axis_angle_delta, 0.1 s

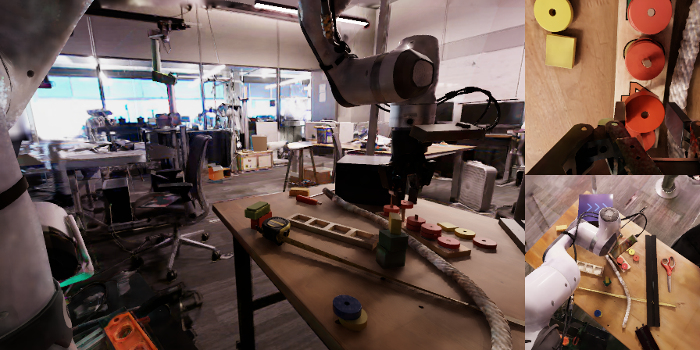R 697 -70 65, 1 -1 -100, -89 45 -1, 35. Camera 69 -308 265, 62 75 -22, 77 -64 -3

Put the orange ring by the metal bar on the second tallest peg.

position: -0.6 0.1 -0.1; rotation: 0.06 1.00 -0.03 0.6; gripper: 2.5
